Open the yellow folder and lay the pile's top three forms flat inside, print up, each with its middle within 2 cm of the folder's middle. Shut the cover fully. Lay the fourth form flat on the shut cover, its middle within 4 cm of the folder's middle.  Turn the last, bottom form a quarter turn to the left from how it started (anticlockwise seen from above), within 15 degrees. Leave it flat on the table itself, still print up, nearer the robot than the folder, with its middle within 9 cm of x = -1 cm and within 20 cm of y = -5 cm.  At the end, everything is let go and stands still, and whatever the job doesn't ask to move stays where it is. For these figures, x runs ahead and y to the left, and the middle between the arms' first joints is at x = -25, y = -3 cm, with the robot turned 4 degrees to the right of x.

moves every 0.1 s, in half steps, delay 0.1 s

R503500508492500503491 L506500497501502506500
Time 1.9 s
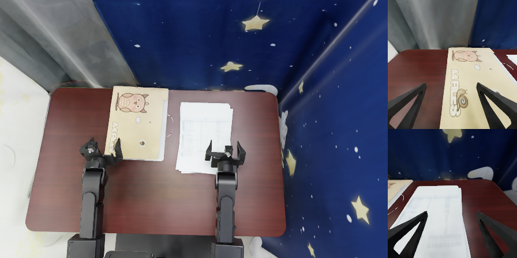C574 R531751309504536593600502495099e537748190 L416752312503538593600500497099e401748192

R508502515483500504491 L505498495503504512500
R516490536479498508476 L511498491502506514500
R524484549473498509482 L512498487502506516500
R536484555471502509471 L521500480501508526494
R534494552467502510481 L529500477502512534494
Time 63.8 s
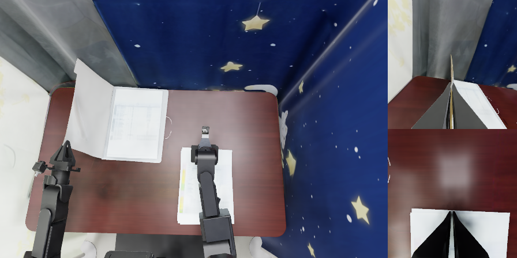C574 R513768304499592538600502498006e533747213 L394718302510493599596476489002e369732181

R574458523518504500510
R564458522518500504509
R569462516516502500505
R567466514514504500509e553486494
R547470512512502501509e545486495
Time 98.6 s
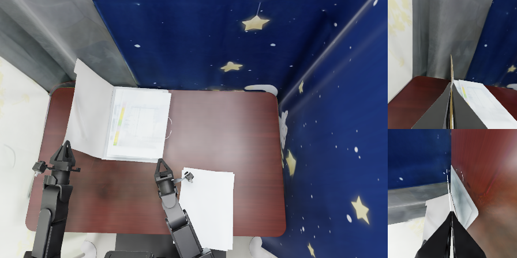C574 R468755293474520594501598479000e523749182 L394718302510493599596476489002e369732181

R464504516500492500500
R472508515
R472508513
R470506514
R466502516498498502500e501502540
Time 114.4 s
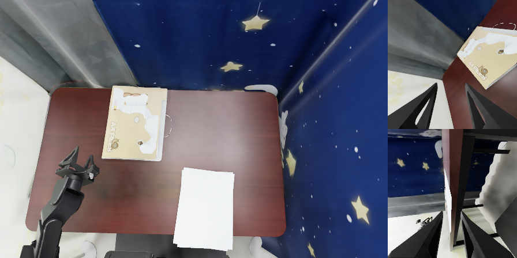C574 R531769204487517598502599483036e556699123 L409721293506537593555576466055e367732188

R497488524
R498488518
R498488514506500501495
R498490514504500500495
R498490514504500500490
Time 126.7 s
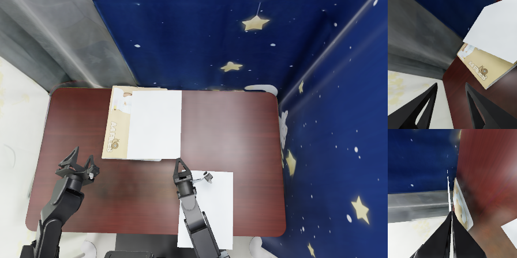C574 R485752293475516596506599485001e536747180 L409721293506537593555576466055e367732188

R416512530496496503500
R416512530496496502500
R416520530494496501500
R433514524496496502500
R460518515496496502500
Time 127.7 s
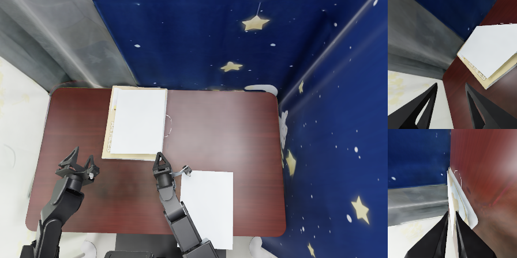C574 R467758298476522594506597479014e524750191 L409721293506537593555576466055e367732188

R487502508
R487502508
R489504507492498499500
R492508503484498498500
R493500505482500498500
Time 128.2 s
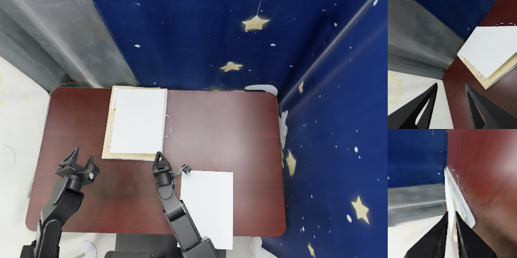C574 R467762299475528593509596473015e524750193 L409721293506537593555576466055e367732188

R493488509480502500500
R494478513484502500500e496500536
R498474516490502501500e502500536
R506476499
R507482477
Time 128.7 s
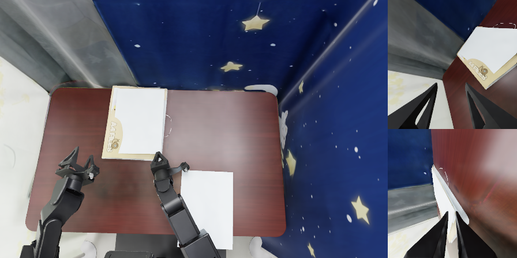C574 R465764300477545586513589457015e522750197 L409721293506537593555576466055e367732188

R509490459
R513500447
R511476447e524498465
R512446453e519498474
R507426463503498504500
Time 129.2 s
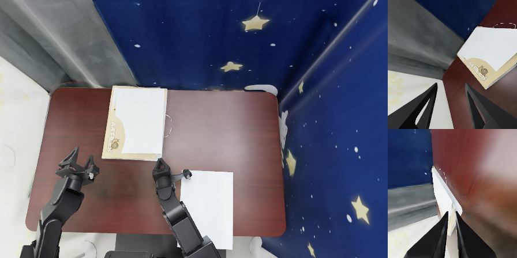C574 R468762292477546586513589456015e526750192 L409721293506537593555576466055e367732188

R504428468503500504500
R499456478
R497476488
R497494490
R497498490
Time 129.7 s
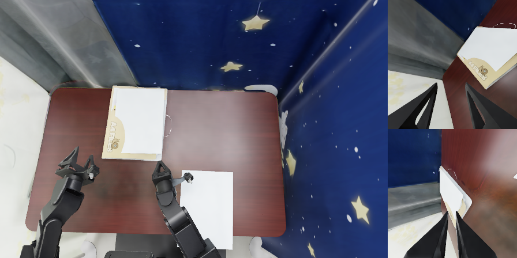C574 R469752288476545586513590457015e527749191 L409721293506537593555576466055e367732188

R497498492
R497496496
R498496498
hold
hold
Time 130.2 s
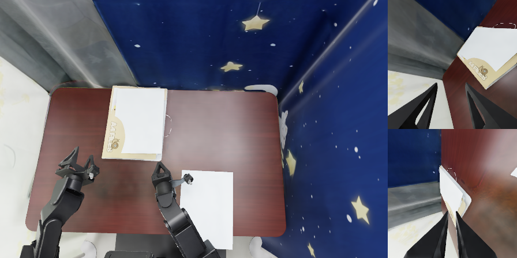C574 R469751287476545586512590457015e527749189 L409721293506537593555576466055e367732188

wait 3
R523498493504506500500
R546498485506510501500
R569502476506514499508
R589504481507516495508
R591500481506516497505
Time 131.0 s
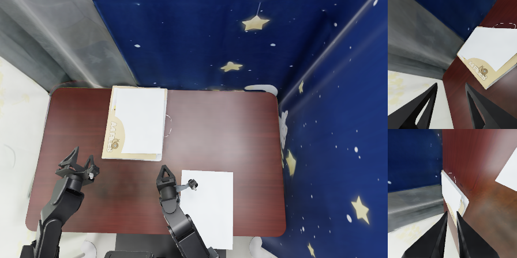C574 R475750283480541589508591460019e530748183 L409721293506537593555576466055e367732188

R589496481508518497506
R589496479508518497505
R586500474508516497500
R562502485504512497500e516484456
R557504479502512496505e510482453
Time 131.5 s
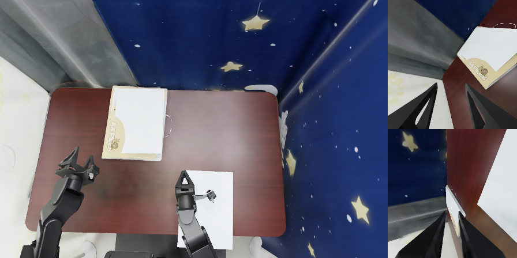C574 R495750277493535594504594466025e538743168 L409721293506537593555576466055e367732188

R564496474508516499505
R577498461508516497500
R558508471503510494500
R552504468503510494500
R551496460508512499500
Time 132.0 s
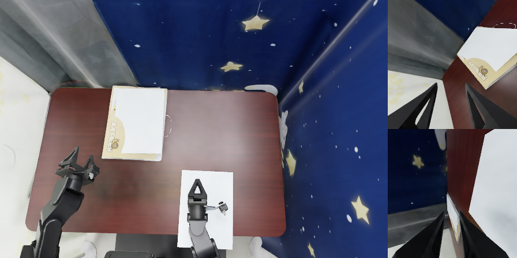C574 R505749271502529596500596471029e541737156 L409721293506537593555576466055e367732188

R562506441504514497500
R546512457501510494500e504466448
R535508458500508496505e498466451
R535504448504512497505
R537516428502512496500
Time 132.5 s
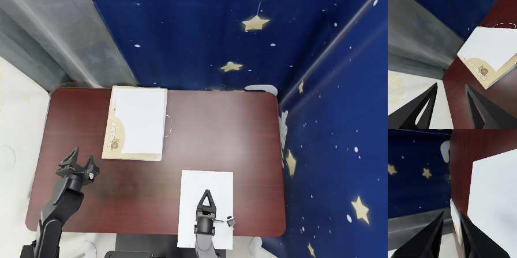C574 R514748260510523597497597477032e543729144 L409721293506537593555576466055e367732188

R524518451498508496500
R522524450497506494500
R521518440500506496500
R520530418497508496500
R517534444495504493500e491460461
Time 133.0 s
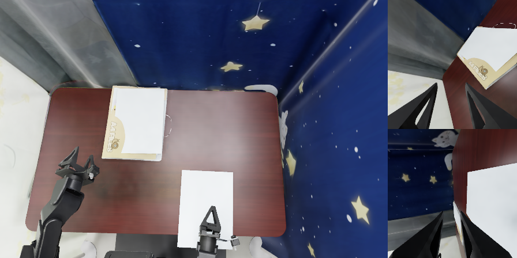C574 R519746245518518597494598482033e542718131 L409721293506537593555576466055e367732188

R514530449495504495500e488464466
R520518438500508496500
R516526417497508496500
R513534439493504495500
R513528445497506496500
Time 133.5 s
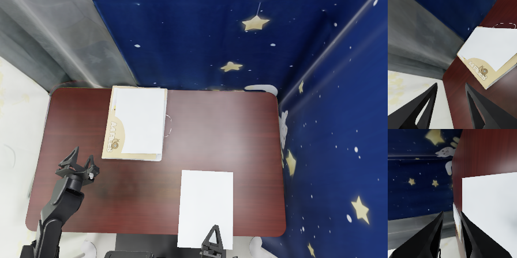C574 R521748230523517596494598484033e541707122 L409721293506537593555576466055e367732188

R518518438502508496500
R516530417497508496500
R511532439493504495500
R511536445495504495500
R513534439500504496500
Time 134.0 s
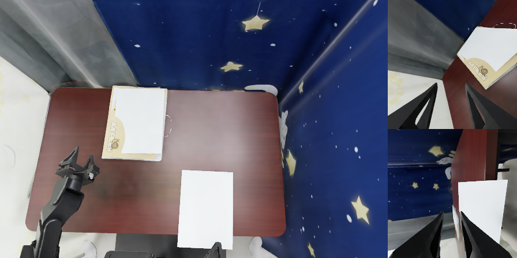C574 R523749217528514595493599487033e539699117 L409721293506537593555576466055e367732188

R513550427495504495500e480480485
R509566443491502495500e480500496
R508566465493502495500
R506560481495498495500
R507550495
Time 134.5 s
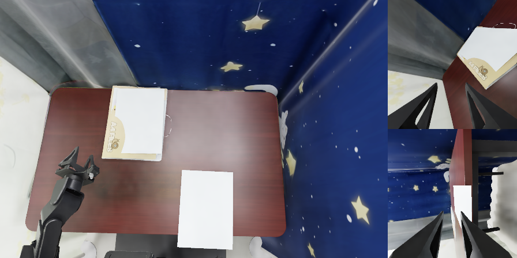C574 R524758205531515594493599487033e536697115 L409721293506537593555576466055e367732188

R508534501
R508530501
R507528505
R507530507
R507528507
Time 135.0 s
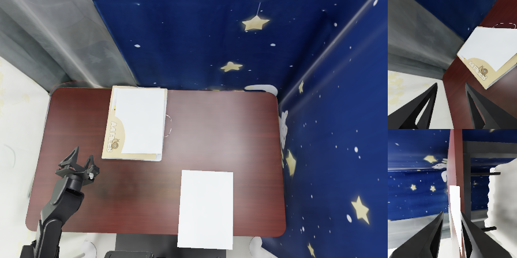C574 R524764203531515594494599486033e536701117 L409721293506537593555576466055e367732188

R507526505
R507526507
R505524509
R507518507
R507514507
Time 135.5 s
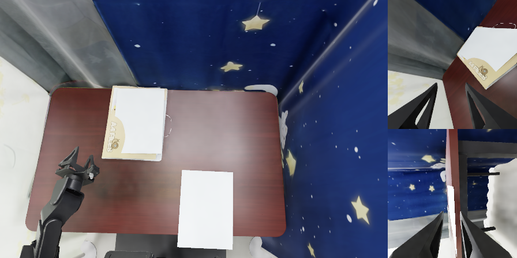C574 R524767203531515594494599486033e536703119 L409721293506537593555576466055e367732188

R507510507
R507510507
R507510507
R507510507
R505506507
R503504504
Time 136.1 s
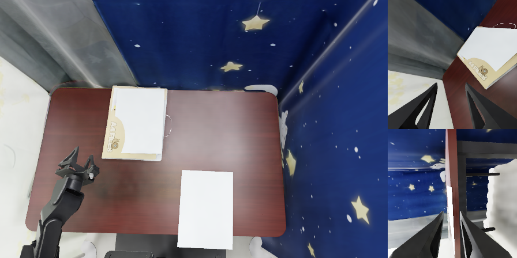C574 R525768204531515594495599486033e536704119 L409721293506537593555576466055e367732188

hold
hold
hold
hold
R506500517
R510500533
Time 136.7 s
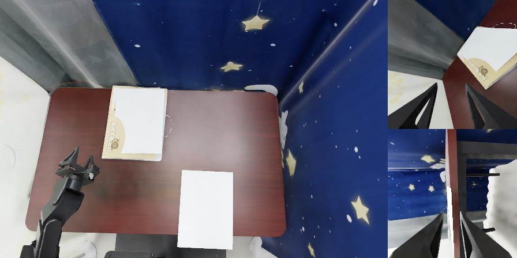C574 R525770205531516594496599485033e536706120 L409721293506537593555576466055e367732188

R516492548
R520486553506500501500
R516482536506500501495
R510484519506500501495
R505488507504500502490
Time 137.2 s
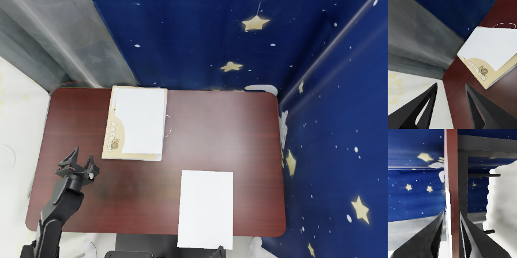C574 R527770212531515594496599485030e538709122 L409721293506537593555576466055e367732188

R503490504502500502490
R503490504502500502490
R503490504502500500490
R502492502502500500491
R500496500500500500493
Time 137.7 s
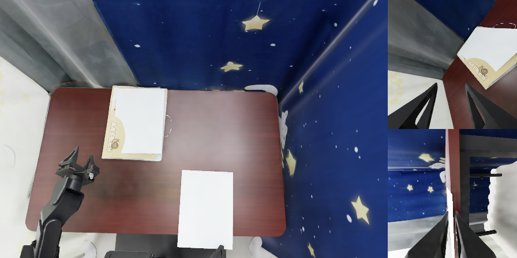C574 R528769213531514594496599486011e538708122 L409721293506537593555576466055e367732188

R500498500500500500495
hold
hold
hold
hold
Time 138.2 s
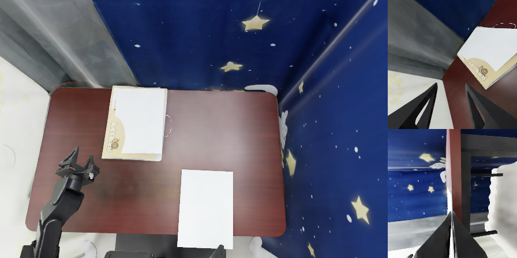C574 R528769213531514594496599487002e538708122 L409721293506537593555576466055e367732188

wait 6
R500482498
R500462498
R500444496
R500438496
R500440498
R502440500
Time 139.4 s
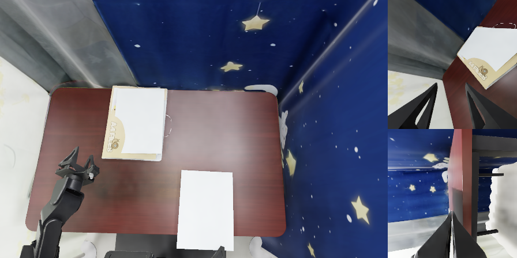C574 R527760213531515594495599486001e539703119 L409721293506537593555576466055e367732188

R504460500
R504478502
R502494500e491494495
R502496500e491496495
R504496498
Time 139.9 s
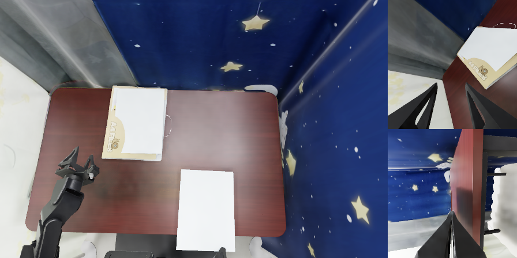C574 R528755213530515594495599486001e539698117 L409721293506537593555576466055e367732188

R500496498
R500496498
hold
hold
hold
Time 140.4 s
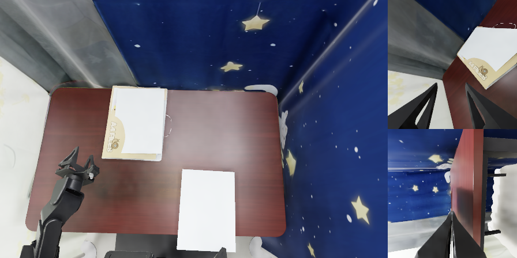C574 R528754213531514594495599486001e538698116 L409721293506537593555576466055e367732188

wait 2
R489484521506496499500
R483466540510492497500
R472466561512490499500
R461472574510488499500
R458478578510488501500
R453480573510488503500
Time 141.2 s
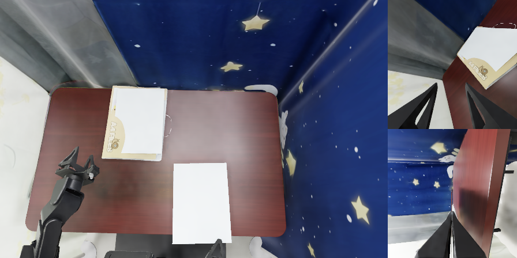C574 R523750222524511596499599489001e538702118 L409721293506537593555576466055e367732188

R449486570508486503500
R447488574505484505500
R465488552506490503500
R466484550508490503500e485540526
R457494557504488502500e480546532
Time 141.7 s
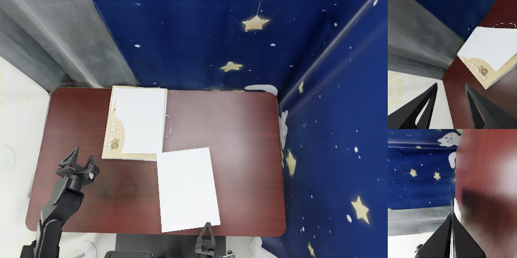C574 R514749235514510599500599490001e536712124 L409721293506537593555576466055e367732188

R451488575506488503500
R465482556508490503500
R466484550506490503500
R455492557502486502500
R447486574506484503500
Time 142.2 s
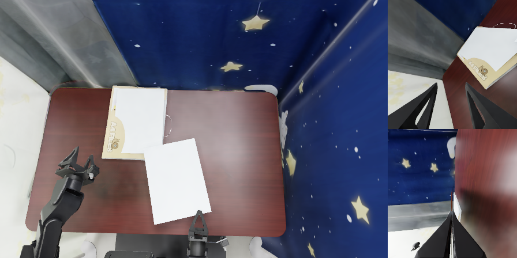C574 R504750247503513599500599487001e533721131 L409721293506537593555576466055e367732188

R465480554510490503500
R464484548506490501500
R453494555502484500500
R445484574506480503500
R443486574506472503500
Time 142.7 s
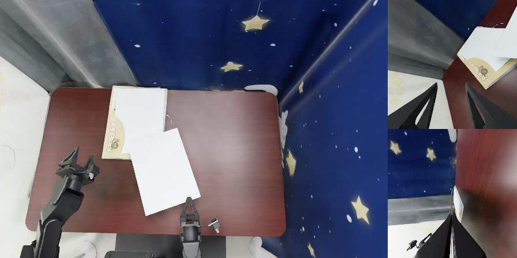C574 R496749258493512599502599489001e532730141 L409721293506537593555576466055e367732188

R440494563504464502500
R448500550502460500500
R457506541502460496500
R462514528500460496500
R463518522498460498500
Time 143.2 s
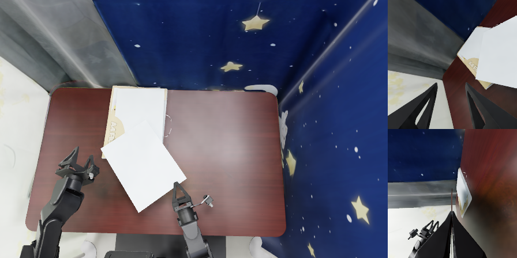C574 R484746270463509593504600492001e538738157 L409721293506537593555576466055e367732188

R470518516498460496500
R472518515500460496500
R474520513500460496500
R476522513499460494500e539506563
R478522511499462494500e534504565
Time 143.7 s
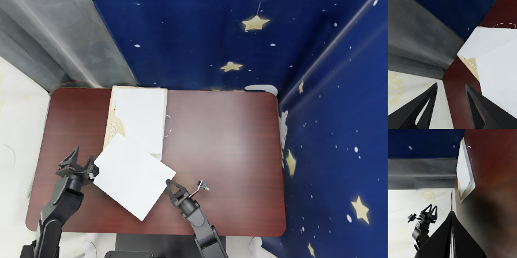C574 R476748271433510574508600494001e549741170 L409721293506537593555576466055e367732188

R482518514498464498500
R483522510499460494500
R485524510499462494500
R483522510498462496500
R482522512499462494500
